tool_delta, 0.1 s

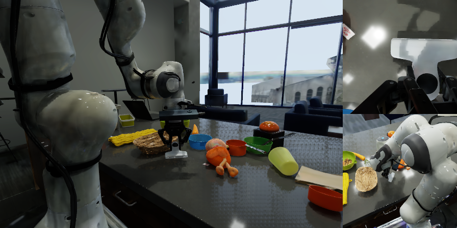R 8 285 694, 1 100 0, -100 1 -8, 32. Camera 335, -1 19 98, 100 3 0

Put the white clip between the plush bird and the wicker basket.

R499501509500499500469
